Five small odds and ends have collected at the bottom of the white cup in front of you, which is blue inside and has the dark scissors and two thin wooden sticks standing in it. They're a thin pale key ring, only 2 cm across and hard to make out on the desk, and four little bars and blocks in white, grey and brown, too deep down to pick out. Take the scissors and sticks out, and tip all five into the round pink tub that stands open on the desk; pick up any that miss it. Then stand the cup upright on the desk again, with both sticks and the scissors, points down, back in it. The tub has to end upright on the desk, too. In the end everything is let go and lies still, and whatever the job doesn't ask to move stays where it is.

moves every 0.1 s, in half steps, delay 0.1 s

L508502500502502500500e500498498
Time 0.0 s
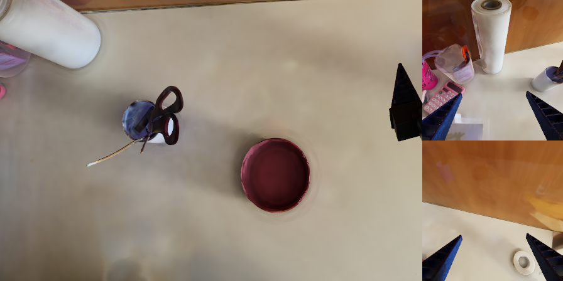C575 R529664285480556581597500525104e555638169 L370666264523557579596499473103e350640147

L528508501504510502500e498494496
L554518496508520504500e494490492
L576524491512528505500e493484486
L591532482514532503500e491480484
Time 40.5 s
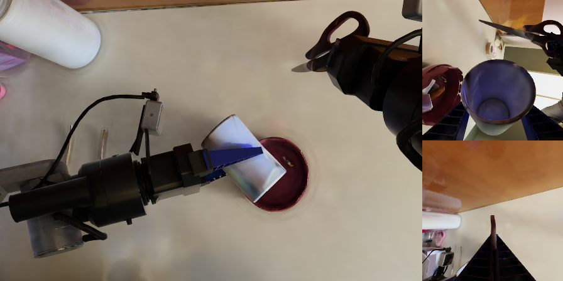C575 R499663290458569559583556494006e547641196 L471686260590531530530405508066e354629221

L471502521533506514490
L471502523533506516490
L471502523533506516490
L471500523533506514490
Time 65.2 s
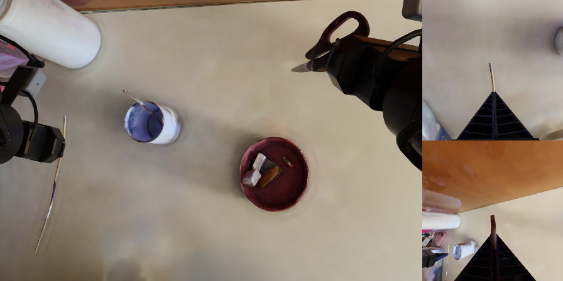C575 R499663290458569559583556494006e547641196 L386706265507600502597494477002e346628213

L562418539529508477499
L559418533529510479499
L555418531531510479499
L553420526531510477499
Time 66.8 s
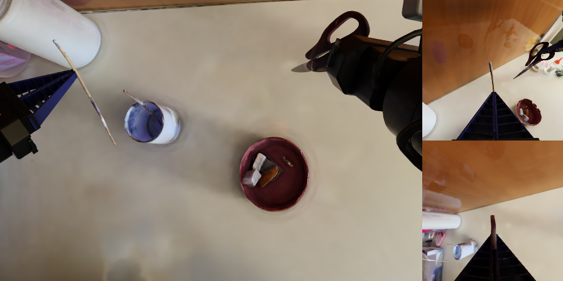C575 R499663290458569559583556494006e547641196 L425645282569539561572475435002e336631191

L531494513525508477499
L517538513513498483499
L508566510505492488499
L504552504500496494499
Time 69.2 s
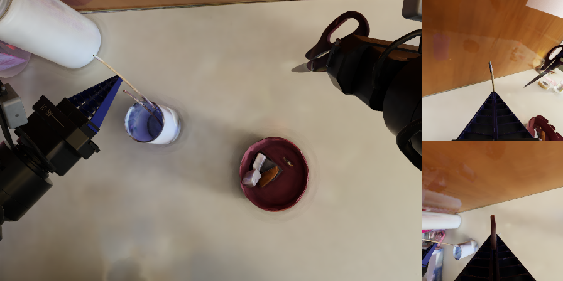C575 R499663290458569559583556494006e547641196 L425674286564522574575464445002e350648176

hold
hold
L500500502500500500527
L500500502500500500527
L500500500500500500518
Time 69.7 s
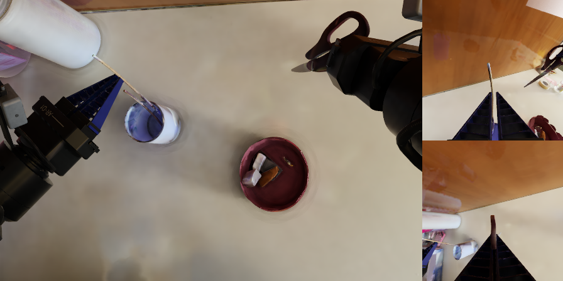C575 R499663290458569559583556494006e547641196 L425674286564522574575464445024e350648176

hold
hold
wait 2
L490490492
L479482483
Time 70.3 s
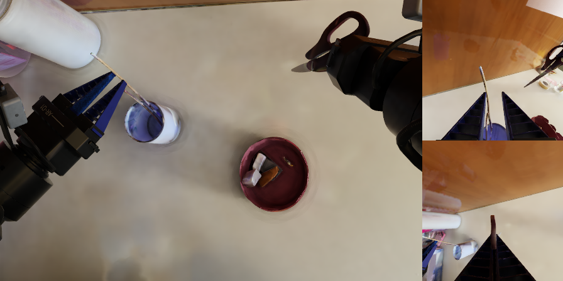C575 R499663290458569559583556494006e547641196 L425673285564522574575464445027e349647175

L459466470502504506500
L446454460503508512500
L440446457505512520500
L442448457505516524500
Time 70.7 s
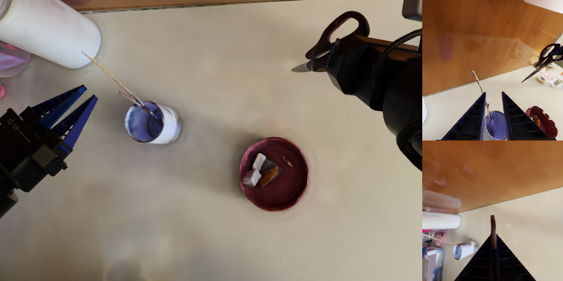C575 R499663290458569559583556494006e547641196 L414665278566526571575470441027e338635171

L442448457505518526500
L442452457505516526500
L455464468503512520500
L469474479501508514500
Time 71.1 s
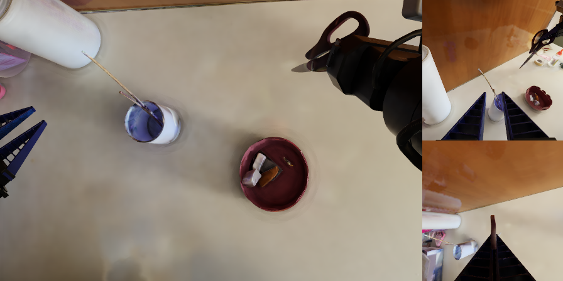C575 R499663290458569559583556494006e547641196 L404656270568535564572483433027e329619167

L484486489502504506500
L496496496
hold
hold
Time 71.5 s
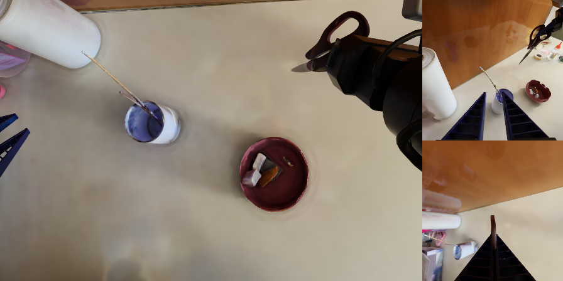C575 R499663290458569559583556494006e547641197 L401653268568537563571487431027e328616164

hold
R488498499e498500506
R452492498498496500495e489498524
R406480496494490502495e474496549
R368470490494486500495e461490568
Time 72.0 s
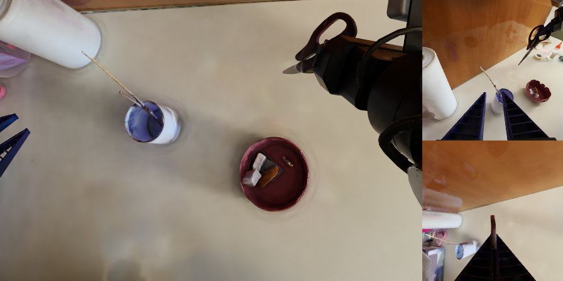C575 R490662290456570556582556494006e544640202 L401653268568537563571487431027e328616164

R349462481496484496495e452482580
R341456467498482494495e444474584
R348454459500484490495e440466583
R364458454505486486495e436458579
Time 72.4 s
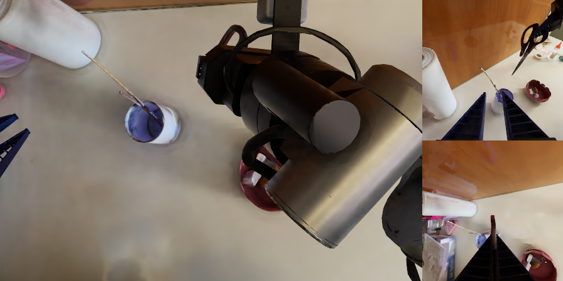C575 R460654284454574549585553500006e534635217 L401653268568537563571487431027e328616164

R384462451509488486495e441456567
R410470454509490486495e448460554
R438478465509492488495e458466540
R465486480506496494495e475478523
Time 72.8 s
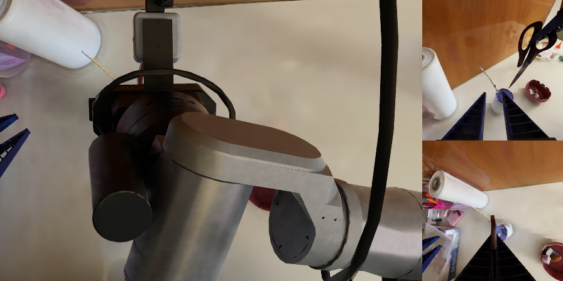C575 R441648275458575551589545508006e524628228 L401653268568537563571487431027e328616164

R486496491e490492510
R496500498
hold
hold
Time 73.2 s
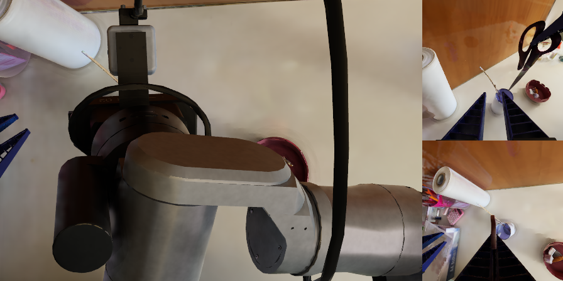C575 R439648274458575551590544509006e522627229 L401653268568537563571487431027e328616164

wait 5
R494518498
R492538498
R490562496
R488572497e511518484
R492558496e510510490
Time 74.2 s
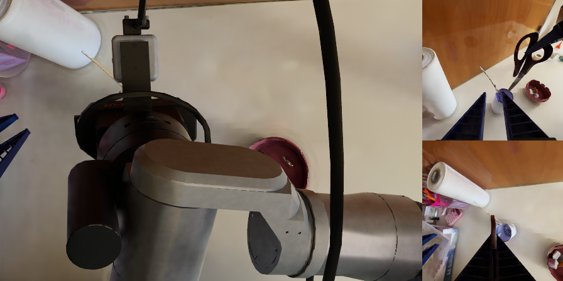C575 R437656274458574552589544509006e523630227 L401653268568537563571487431027e328616164

R498558498
R494566500
R494560496
R498550498
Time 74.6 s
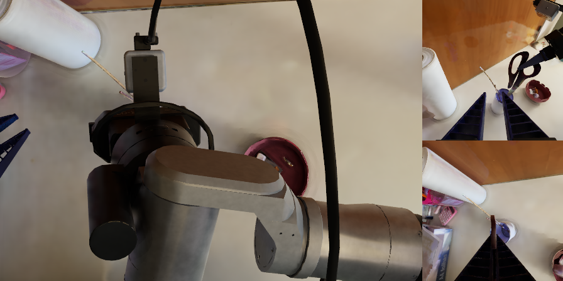C575 R435669274458575551589544509006e524634224 L401653268568537563571487431027e328616164

R498546500498500502495
R500546496
R502530498
R506522500500500506495
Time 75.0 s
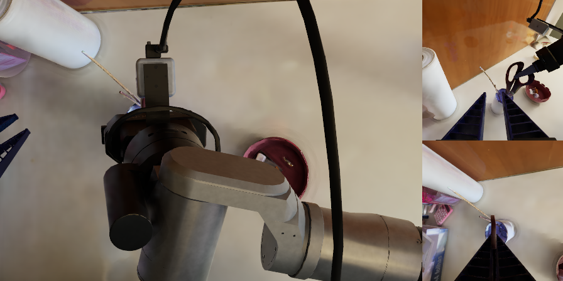C575 R435676274457575551589545509006e525638220 L401653268568537563571487431027e328616164

R510520502500500510495
R518520503498502506495
R514514501498500506495
R510512500
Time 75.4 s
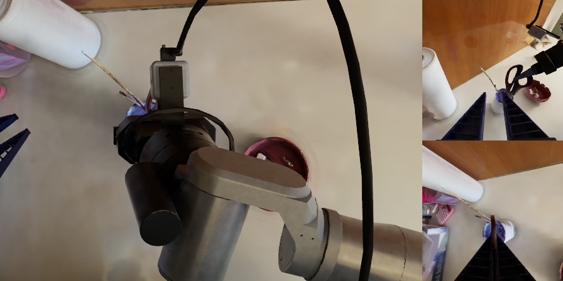C575 R436679274452572550586551509006e528640217 L401653268568537563571487431027e328616164

R514512503500502504495
R512508503500502508495
R518510503498500508495
R512506501
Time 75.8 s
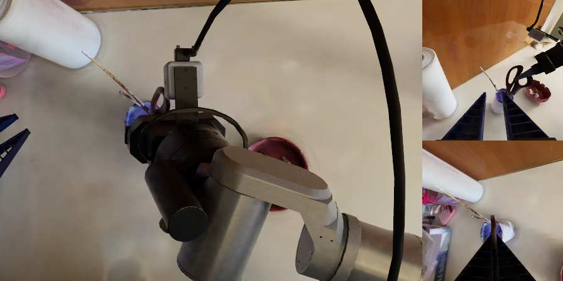C575 R437681274449570550583555509006e531640214 L401653268568537563571487431027e328616164

R508506502
R502502502
R504502500
R502502500
hold
R502502500500500500540
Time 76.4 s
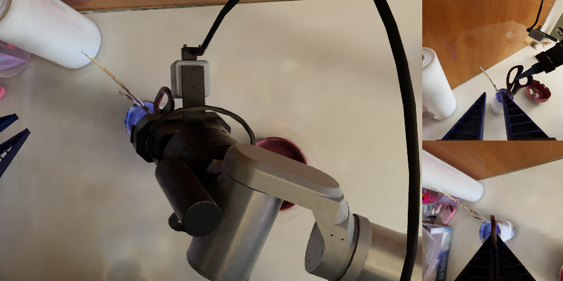C575 R438681274449570550583555508006e533640213 L401653268568537563571487431027e328616164

R502502500500502500540
R502502500500502498540
R500500500500500500527
R496498500500498500514
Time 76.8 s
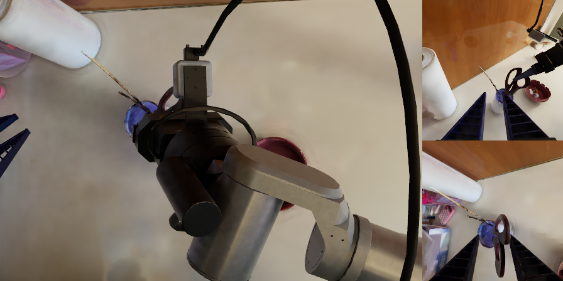C575 R438682274449570550583555508057e533641213 L401653268568537563571487431027e328616164

R500500500500500500505
hold
hold
hold
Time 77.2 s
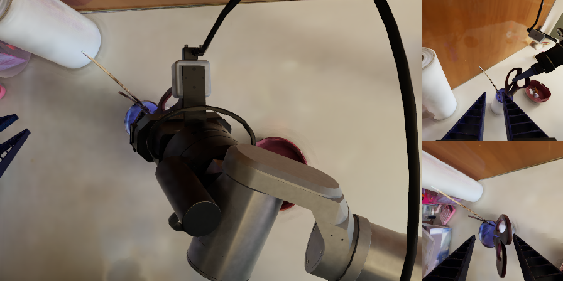C575 R438682274449570550583555508062e533640213 L401653268568537563571487431027e328616164

R508488492
R517478485
R535456472
R548440458
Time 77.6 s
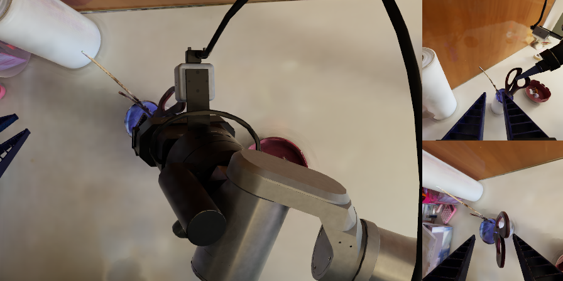C575 R442677271449570550583555508062e537638212 L401653268568537563571487431027e328616164

R558432463
R561434469
R551452482
R536470492
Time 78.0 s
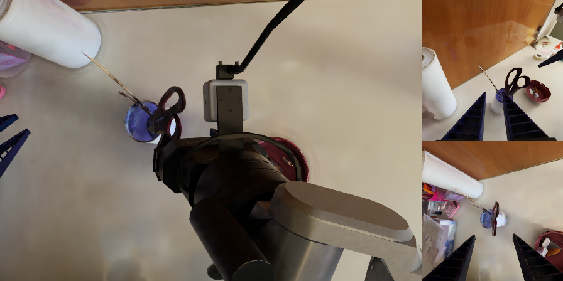C575 R454664264449570550583555508062e547632209 L401653268568537563571487431027e328616164

R518488497
R506496500
hold
hold
